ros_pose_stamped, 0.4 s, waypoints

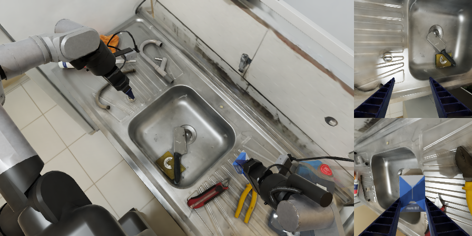R 448 -10 119, 19 58 -79, -4 -80 -60, 43. L 330 451 143, 19 -29 -94, 3 -95 30, 67. Camera 197 30 925, 24 27 -93, 75 -67 0
right_pose: {position: {x: 0.4483, y: -0.0099, z: 0.1188}, orientation: {x: -0.945, y: 0.049, z: -0.086, w: 0.312}}
right_gripper: {position: 0.0433}
left_pose: {position: {x: 0.3300, y: 0.4513, z: 0.1427}, orientation: {x: 0.984, y: 0.028, z: 0.095, w: 0.151}}
left_gripper: {position: 0.0670}

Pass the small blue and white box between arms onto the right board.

right_pose: {position: {x: 0.4536, y: -0.0135, z: 0.0920}, orientation: {x: -0.972, y: 0.008, z: -0.145, w: 0.184}}
right_gripper: {position: 0.0326}
left_pose: {position: {x: 0.3131, y: 0.5533, z: 0.1361}, orientation: {x: 0.990, y: -0.121, z: 0.066, w: -0.035}}
left_gripper: {position: 0.0680}
